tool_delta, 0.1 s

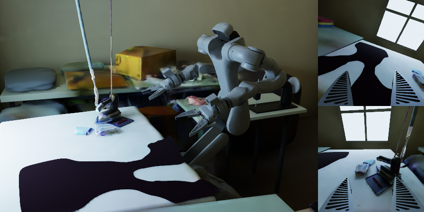R -76 645 1968, -87 36 -34, -37 1 93, 119. L 122 645 1484, -87 35 -36, -47 -31 83, 119. Base. Camera 820, 0 34 94, 100 0 0

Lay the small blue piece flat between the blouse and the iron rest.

R500500500500500500500 L500500500500500500501 B508506500
